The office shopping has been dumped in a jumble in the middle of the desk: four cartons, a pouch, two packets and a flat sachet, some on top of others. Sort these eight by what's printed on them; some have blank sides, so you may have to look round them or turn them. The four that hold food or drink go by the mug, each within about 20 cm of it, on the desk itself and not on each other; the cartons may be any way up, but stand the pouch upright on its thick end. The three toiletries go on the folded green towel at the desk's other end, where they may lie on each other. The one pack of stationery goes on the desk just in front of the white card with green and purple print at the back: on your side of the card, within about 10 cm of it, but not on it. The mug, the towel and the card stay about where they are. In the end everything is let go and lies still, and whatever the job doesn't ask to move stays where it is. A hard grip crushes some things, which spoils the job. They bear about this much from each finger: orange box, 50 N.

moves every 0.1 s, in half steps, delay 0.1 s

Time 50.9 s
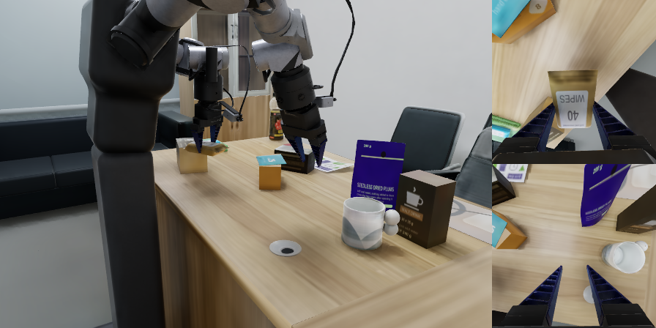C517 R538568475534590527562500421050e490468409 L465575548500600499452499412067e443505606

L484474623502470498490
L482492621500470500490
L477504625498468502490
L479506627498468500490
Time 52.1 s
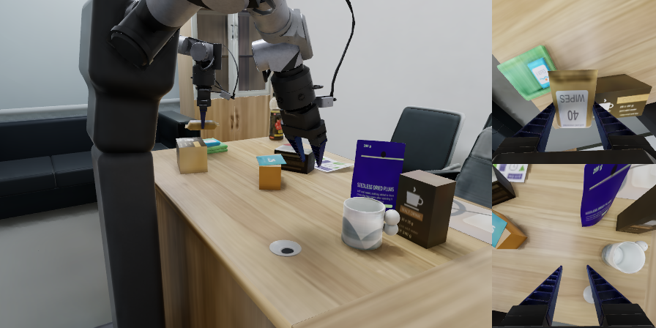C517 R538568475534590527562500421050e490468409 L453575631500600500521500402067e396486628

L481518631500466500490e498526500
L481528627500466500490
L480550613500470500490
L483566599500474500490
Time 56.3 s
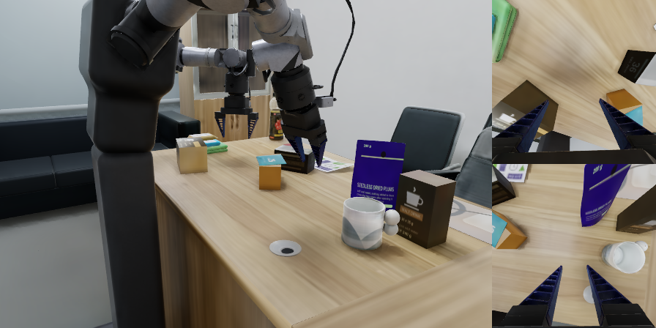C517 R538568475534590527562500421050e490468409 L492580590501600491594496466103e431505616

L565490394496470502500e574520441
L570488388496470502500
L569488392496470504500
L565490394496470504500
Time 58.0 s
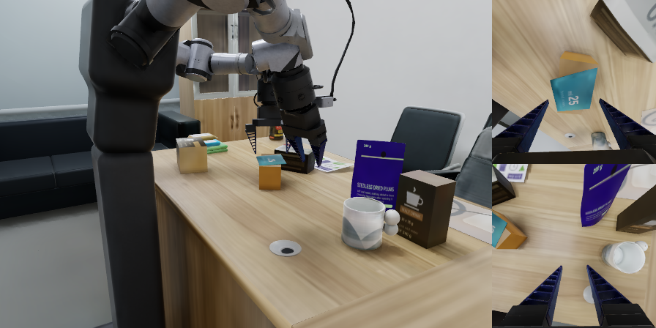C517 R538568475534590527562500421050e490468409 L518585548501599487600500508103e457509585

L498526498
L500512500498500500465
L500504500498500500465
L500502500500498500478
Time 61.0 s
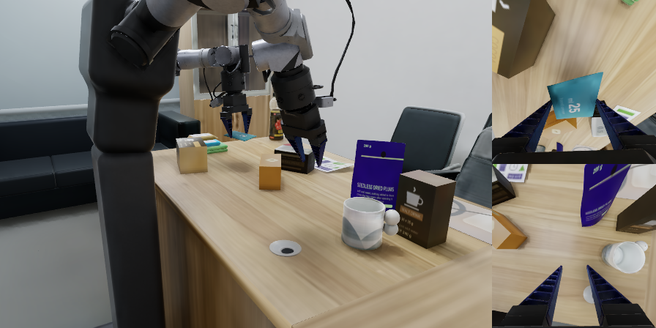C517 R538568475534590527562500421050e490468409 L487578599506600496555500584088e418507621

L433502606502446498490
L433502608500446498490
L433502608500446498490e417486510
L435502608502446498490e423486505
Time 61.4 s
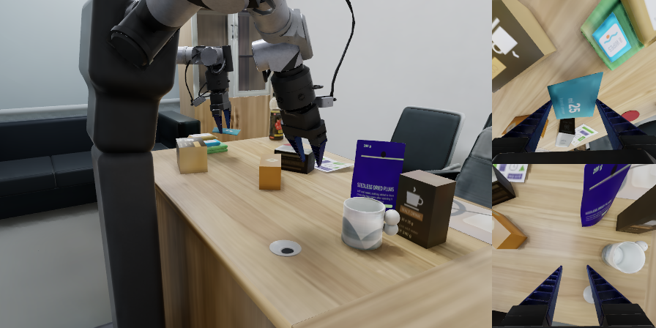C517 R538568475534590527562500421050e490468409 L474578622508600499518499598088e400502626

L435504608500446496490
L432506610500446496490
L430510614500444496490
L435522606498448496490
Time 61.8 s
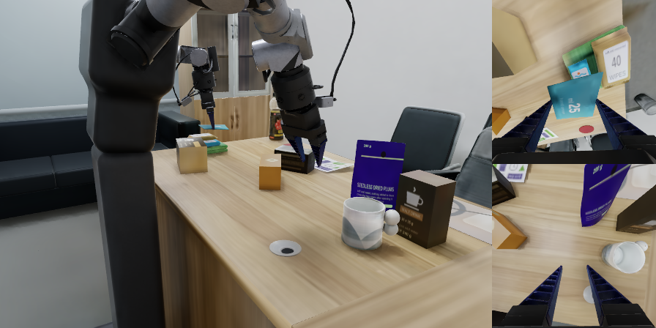C517 R538568475534590527562500421050e490468409 L460579644511599503478499598088e387498626

L437530602500450496490
L455542569500466498490
L473550540500480498490e497538492
L491544513498492498490e501540492
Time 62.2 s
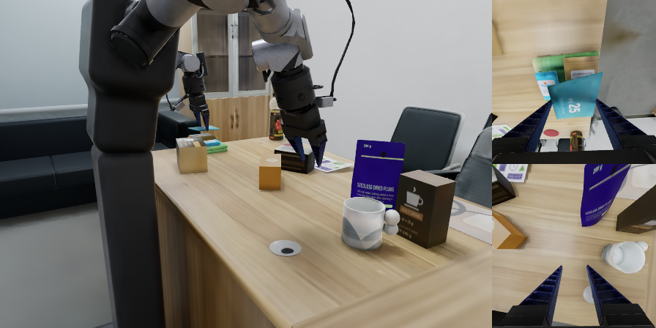C517 R538568475534590527562500421050e490468409 L451589659512599506454500589088e383499625

L496532504
L502512504
L502506500
hold
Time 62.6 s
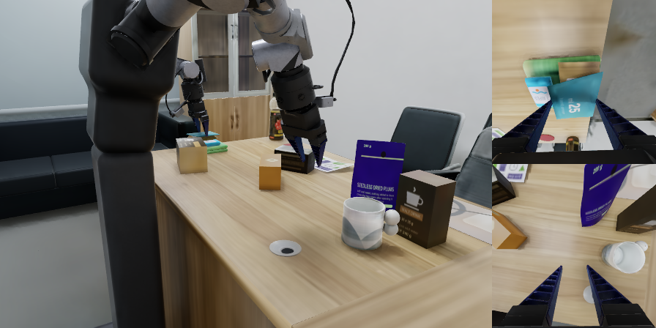C517 R538568475534590527562500421050e490468409 L450591660513599506453501588088e383503625

hold
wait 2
L500500500500500500517
L500500500500500500517
L500500500500500500512
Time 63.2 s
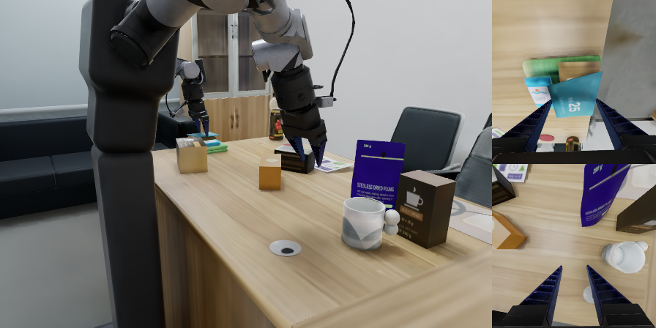C517 R538568475534590527562500421050e490468409 L450591660513599506453501588102e383503625

hold
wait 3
L500482500
L500464500
L502440502
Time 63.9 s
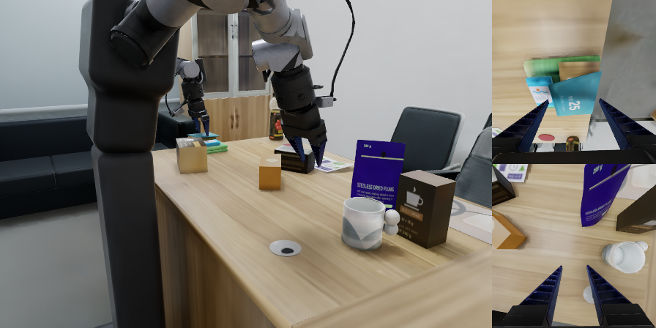C517 R538568475534590527562500421050e490468409 L451587660513599506453501588103e382500625

L500428500
L500438500
L500454498
L498478498
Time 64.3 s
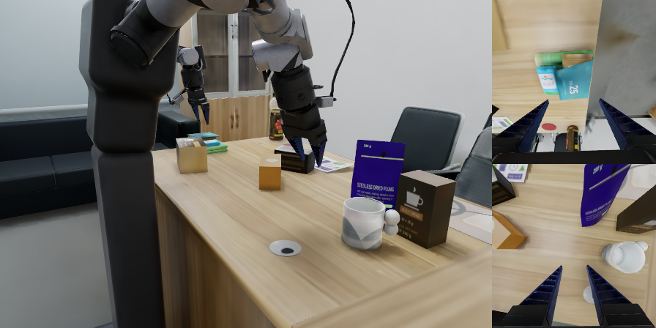C517 R538568475534590527562500421050e490468409 L451576660513599506453501588103e381494626

L500492500
hold
hold
R483500521502494502500
R467502542502488504500
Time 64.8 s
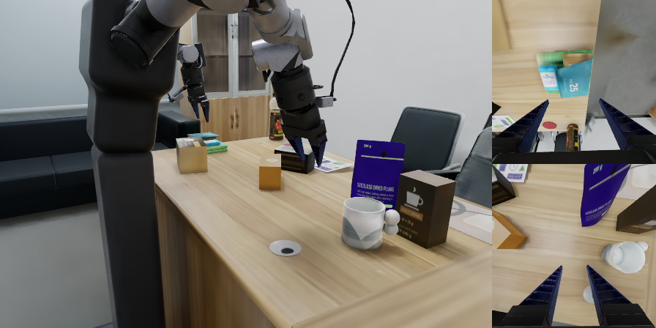C517 R536569477532590528564501423050e492469410 L451575660513599506453501588103e381493626

R443504572504478504500
R428504589506472502500
R417504599506468504500
R417504601506468504500
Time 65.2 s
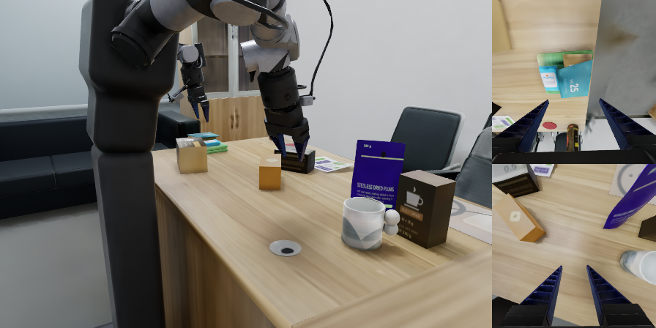C517 R524570492525590535576504435050e497475413 L451575660513599506453501589103e381493626

R419504601508470503500
R417504599508470501500
R417504599508470501500
R415504598510470501500e538582563
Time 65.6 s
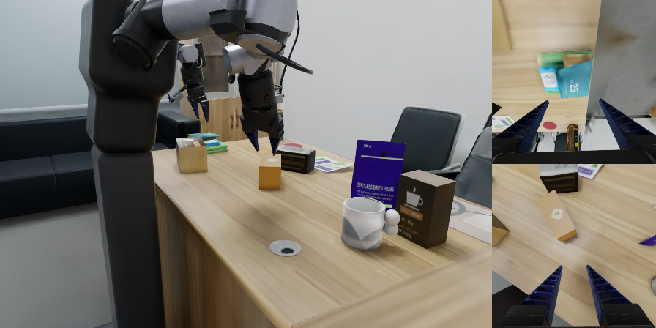C517 R507571513516588544588508453050e506487423 L450575660513599506453501588103e381493626

R417504597510470501500e529586568
R415506596510470501500
R419506597512470499540
R419506595512472499540
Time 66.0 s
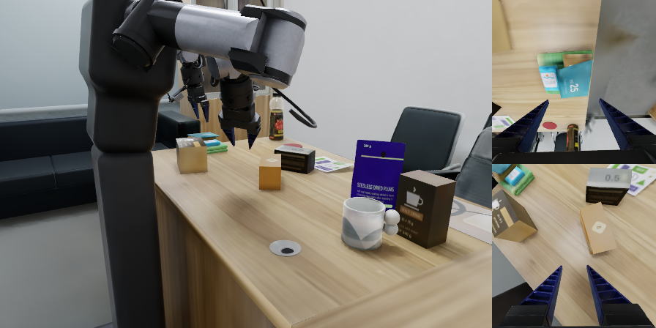C517 R490571534505584554596510474064e511502439 L451575660513599506453501588103e381493626

R420506593510472497539
R419506595512472497520
R421506595512472497508e484562589
R421506595514474495500e474560588
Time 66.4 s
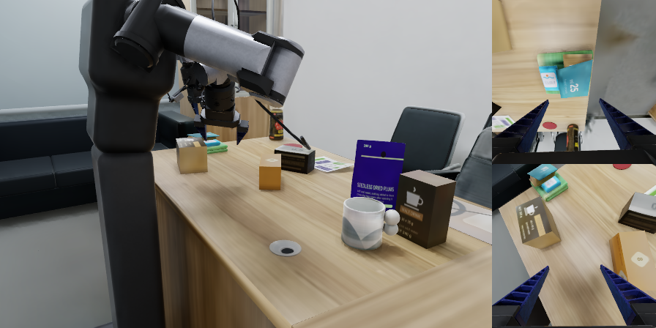C517 R473572554496579561600509496103e511514458 L451575660513599506453501588103e381493626

R419506595514476495500
R418510593514474495500
R422506593516476495500
R426508589514478495500
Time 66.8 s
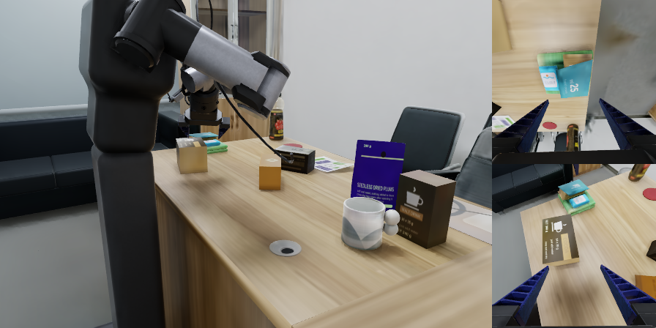C517 R457573574487572569599505514103e505522475 L451575660513599506453501588103e381493626

R441506570512482495500e462526556
R458506551508488495500e469522538
R478506525
R491502507
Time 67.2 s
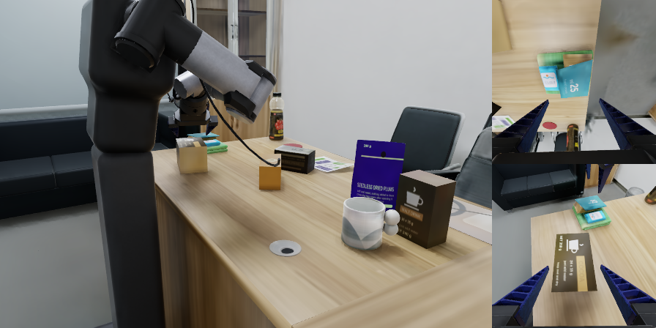C517 R447574585482568572597500524103e500526485 L451575660513599506453501588103e381493626

hold
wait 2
R497516508
R497532516
R497544516
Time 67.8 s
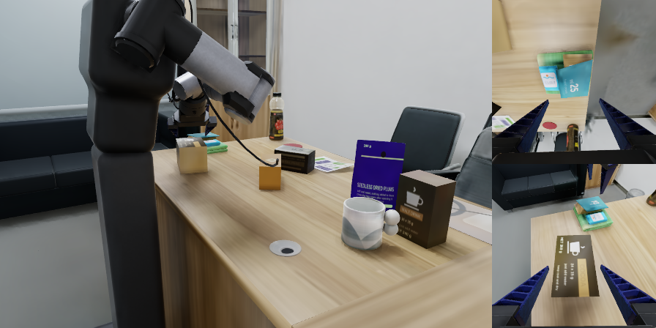C517 R447578587482567572597500524103e498528486 L451575660513599506453501588103e381493626

R497546516
R495546516
R495544516
R495538514
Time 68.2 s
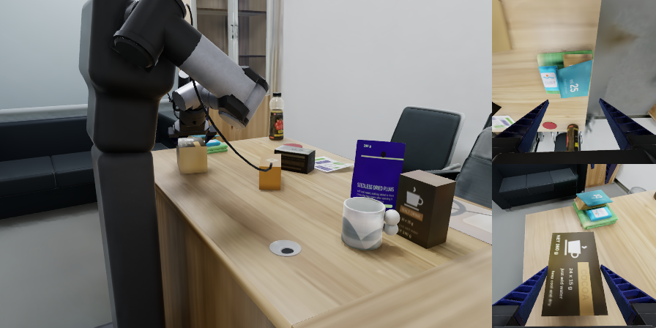C517 R446587591482567572597500524103e495530488 L451575660513599506453501588103e381493626

R497534510
R498518504500500500473
R498508500500500500473
R500502500500500500480
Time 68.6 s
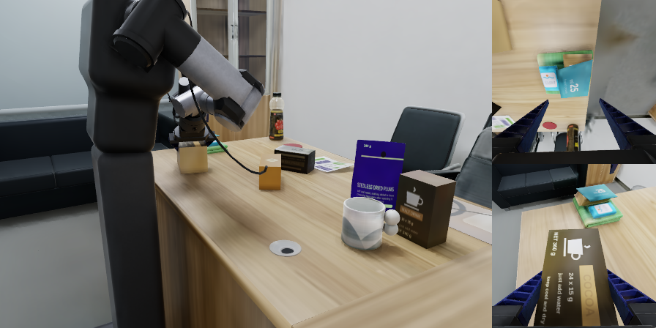C517 R446590592482567572597500524098e493531488 L451575660513599506453501588103e381493626

R500502498500500500480
R500502498500500500480
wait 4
R500478498
R500454498
R500438504
R499434508
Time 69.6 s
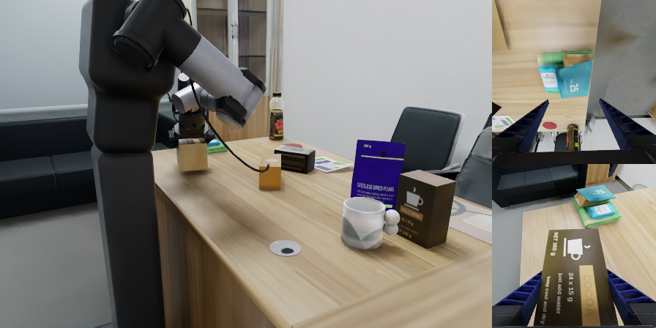C517 R446584591483568571597500524098e494530489 L451575660513599506453501588103e381493626

R500460506
R502482506
R500494502
R500494502
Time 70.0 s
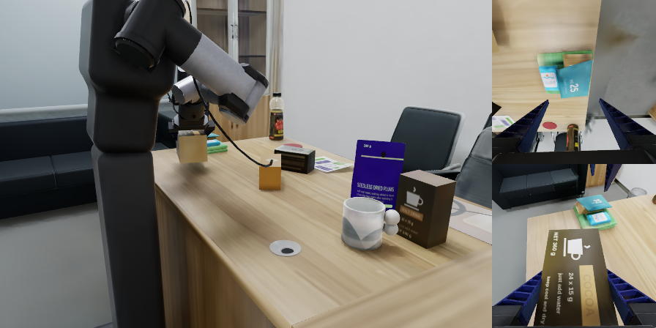C517 R446579591482568571597500524098e496528490 L451575660513599506453501588103e381493626

R500494502
R500494502
R500494502
R500494502
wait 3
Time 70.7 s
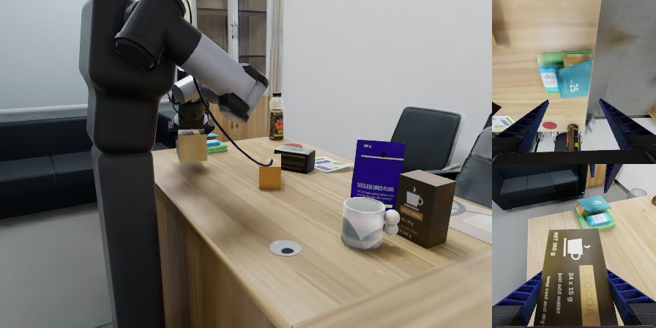C517 R446578591482568571597500524098e497526490 L451575660513599506453501588103e381493626

hold
R504470498
R508440495
R527414482500502500490
R546408465500504500490
R574422449500506500490
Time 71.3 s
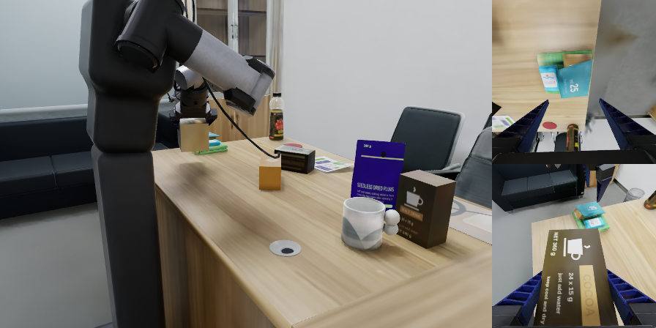C517 R452564587484568571597500522098e502520486 L451575660513599506453501588103e381493626

R585442436498506500490
R595468428496508500490
R593480428498508500490
R580496437498508500490
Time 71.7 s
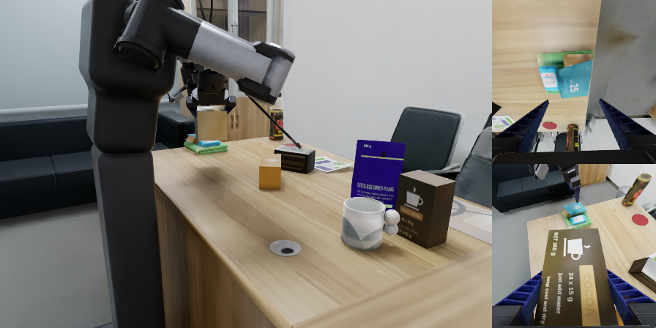C517 R473556571488570570599501516098e511512469 L451575660513599506453501588103e381493626

R568502446498506500490e507494422
R566504444496506502490e501496422
R572506439496510502490
R583506427496516502490
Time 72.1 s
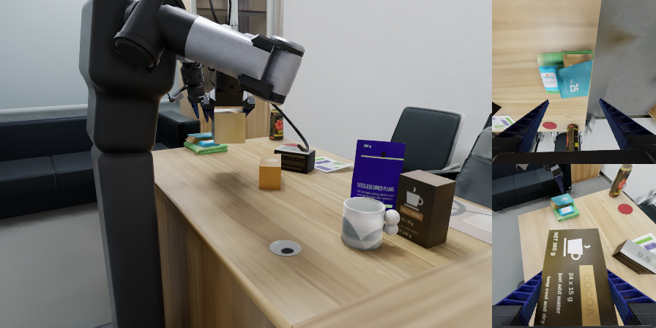C517 R486556560491572569599501512098e513508452 L451575660513599506453501588103e381493626

R588508416494518502490
R588508410492524501490
R584508408492528501490
R579508401492530501490
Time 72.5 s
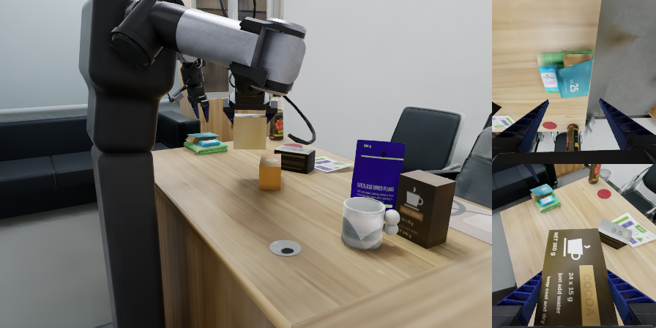C517 R504558542502575566600502495098e509501433 L451575660513599506453501588103e381493626

R579508397490534499490
R573510395492538499490e457462425
R569508394494542498490e451460428
R557510402496540498490
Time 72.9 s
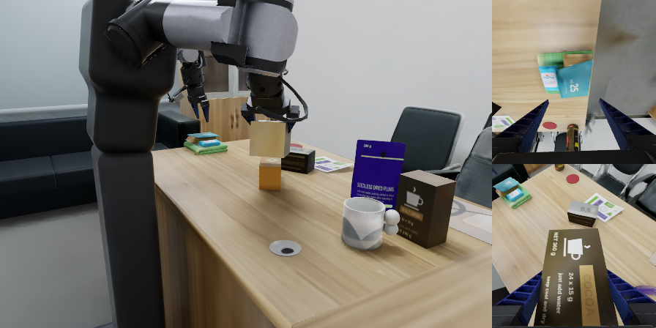C517 R520559520520579558594500467098e502491418 L451575660513599506453501588103e381493626

R546508413498536498490
R540510419498534498490
R537510420500534496490
R542516409504540494490
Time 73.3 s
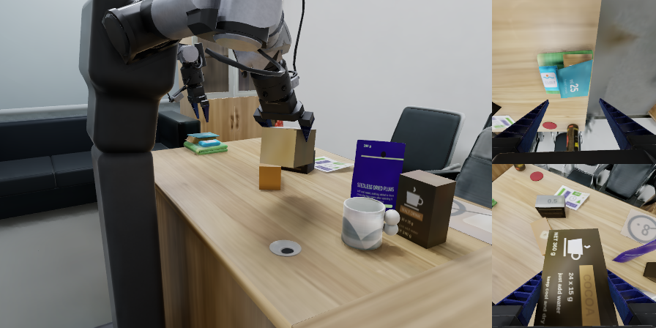C517 R530560503537578551582498443098e493479409 L451575660513599506453501588103e381493626

R547524393505546492490
R546544387505546492490
R544558391509542493490
R537586404509536493490
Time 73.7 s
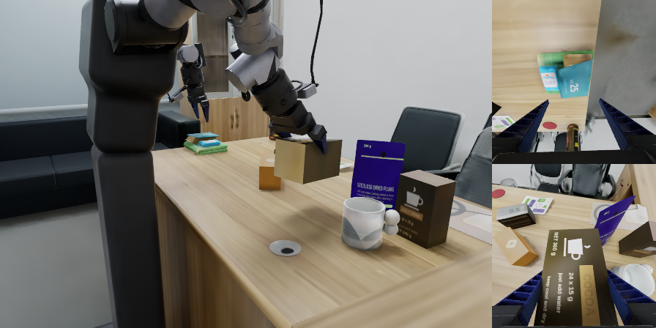C517 R543568480560569540557498418097e487475405 L451575660513599506453501588103e381493626

R532604416506530494490
R514602449504518498490
R506588468500508500490e471600482
R501558486e477570490
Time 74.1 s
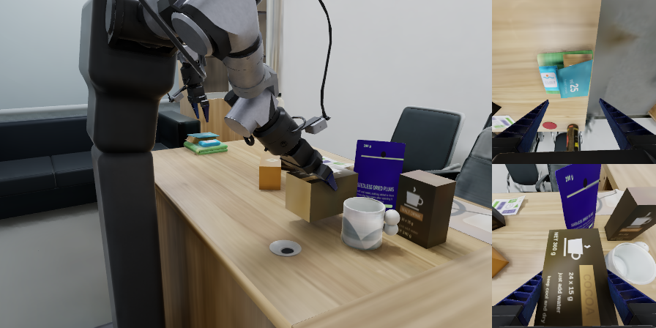C517 R545585473565567536548500413097e485487403 L451575660513599506453501588103e381493626

R503536488
R504516496
R500508498
hold
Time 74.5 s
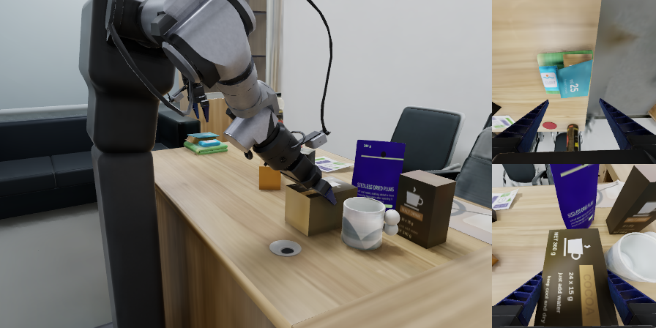C517 R546589472565567535547500412097e482495402 L451575660513599506453501588103e381493626

R500502496
R500502496
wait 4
R500502500500500500514
R500500500500500500507
R500500500500500500505
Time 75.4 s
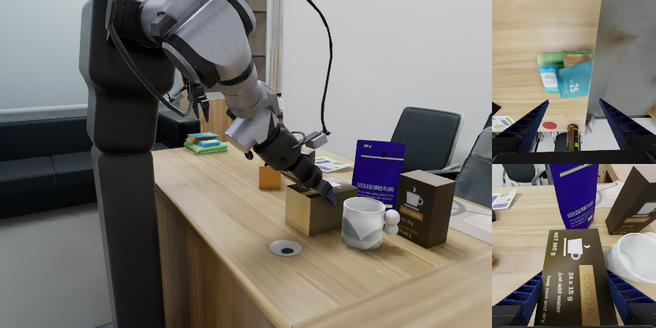C517 R546589471566567535547500412102e482494402 L451575660513599506453501588103e381493626

hold
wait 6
R500476500
R500450500
R497430510496498500500
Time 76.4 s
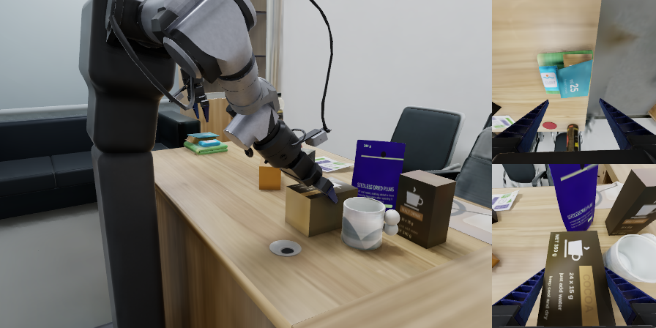C517 R546584471566567535547500412103e484490402 L451575660513599506453501588103e381493626

R493426518492496501500
R484440555482486505500
R474458582473478510500
R464478612471472516500
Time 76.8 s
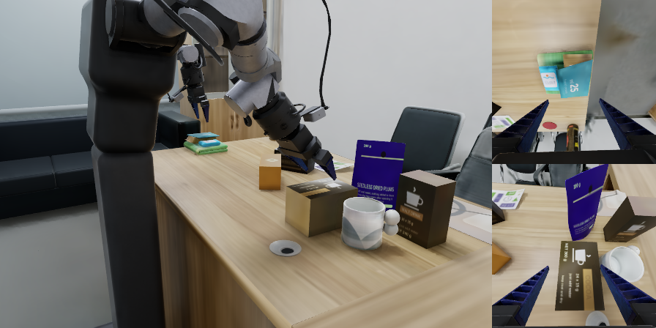C517 R542574479559575529554490417103e491486408 L451575660513599506453501588103e381493626

R466494618467468516500
R463504626469464518492
R468506620469464518492
R468508618471464520495e564562653
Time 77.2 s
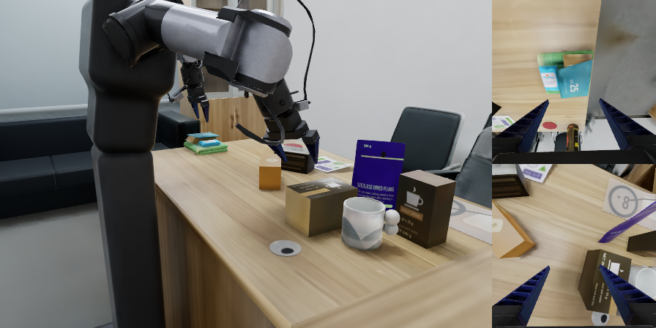C517 R533575503540589521576481437096e504504428 L451575660513599506453501588103e381493626

R466510616470464522500e549538658
R466512616472464522500
R468510614474462522500
R466512610476462524500
